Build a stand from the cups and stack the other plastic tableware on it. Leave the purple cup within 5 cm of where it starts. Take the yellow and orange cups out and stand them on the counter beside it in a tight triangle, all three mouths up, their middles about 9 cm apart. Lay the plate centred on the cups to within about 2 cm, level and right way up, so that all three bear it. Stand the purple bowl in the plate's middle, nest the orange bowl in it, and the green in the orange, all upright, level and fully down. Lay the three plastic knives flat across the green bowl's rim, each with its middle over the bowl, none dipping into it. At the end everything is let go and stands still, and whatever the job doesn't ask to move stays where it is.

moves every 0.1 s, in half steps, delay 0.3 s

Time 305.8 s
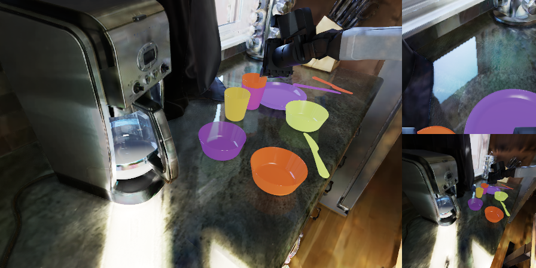C537 R551573434483544588598511514025

hold
hold
hold
hold
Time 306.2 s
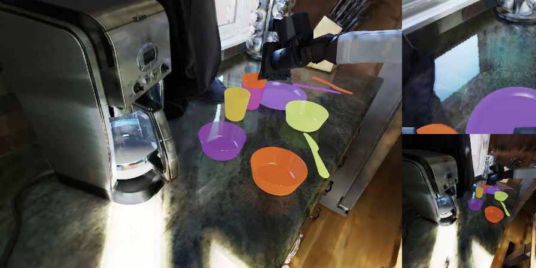C537 R551576434482544588598511515025

R500498500500500500474
R500498500498500500474
R500498500500500500488
R500498500500500500495
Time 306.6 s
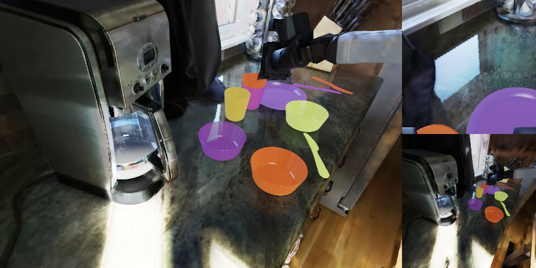C537 R551576434482544588598511515019

R500498500500500500495
R502498500498500500495
R504460496500500502495
R508420492502500504495
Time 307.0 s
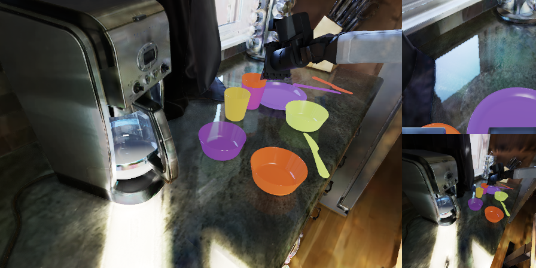C537 R550576434482544588598511515005

R510418488498500498495
R512424488494500494495
R512428488492500492495
R512438486490500492495
R510446490492500494495
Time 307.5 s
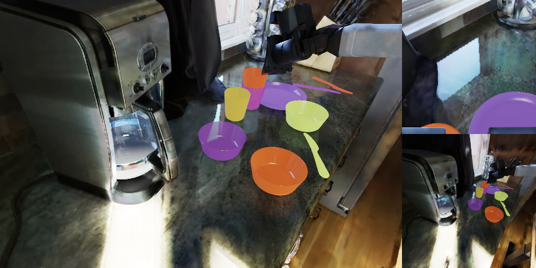C537 R550569434481544588598511515005

R510448490496500498495
R510470490
R510486492
R508500492496502496495
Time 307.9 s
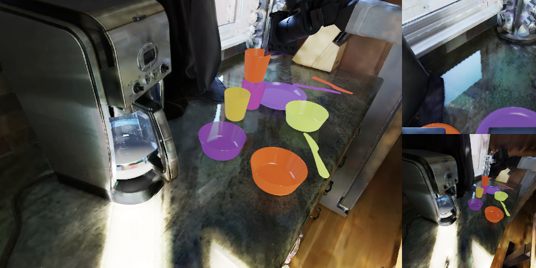C537 R550555434481543588598512516005

R506498494
R506494496
R504490496
R504490498
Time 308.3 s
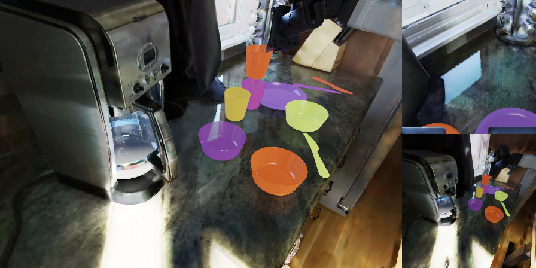C537 R551553434481544588598511516005

R502492498
hold
hold
hold
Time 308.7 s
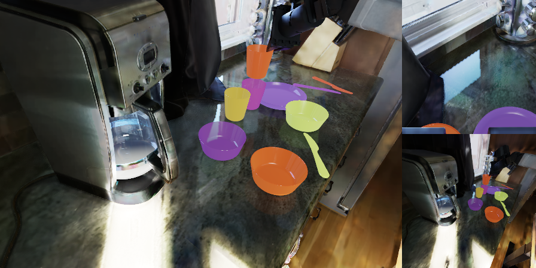C537 R551552433481544588598511516005

hold
hold
R502446480506488504495
R505394462512474508495
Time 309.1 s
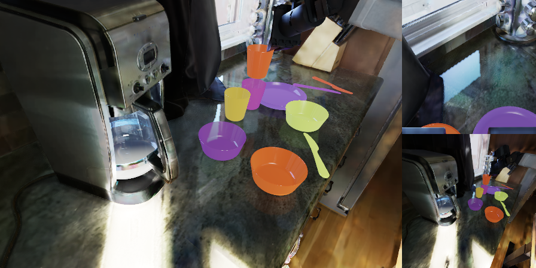C537 R551553433481545587598511515005

R505388446516462508495
R507382434520452510495
R513402424522446510495
R507426430524442510495
R497470446524442508495
R487500460524444508495
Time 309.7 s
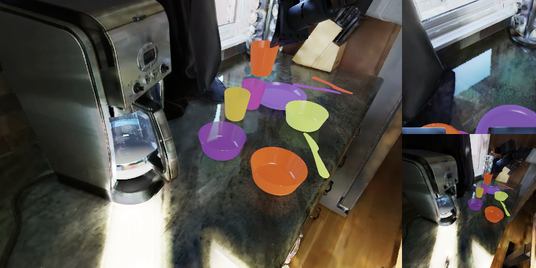C537 R552546426468545584595510531005

R486542478522454508495
R488568490522464510495
R492588500516478508495
R496592508512490508495
